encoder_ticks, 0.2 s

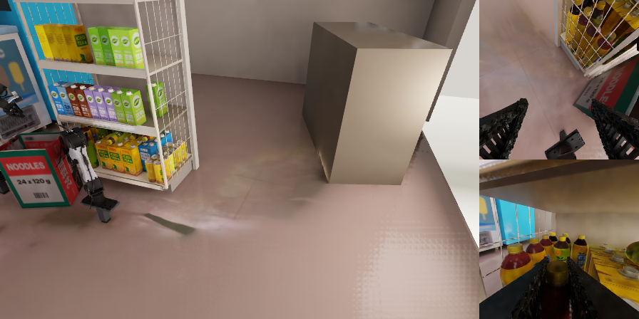R joints 61 103 40 78 41 -10, 309 -93 248, 93 31 19, 31 -95 2, 30. L joints -16 71 100 -82 10 11, 248 319 357, 52 -33 -79, -52 -85 1, 94. Camera -907 -1571 1074, 80 27 -53, 32 -95 0
2746,3215,2498,2935,2519,1929,30,1862,2858,3187,1117,2162,2177,94

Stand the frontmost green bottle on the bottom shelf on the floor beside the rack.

2793,3077,2470,2867,2497,1942,0,1798,2842,3216,1156,2198,2187,94
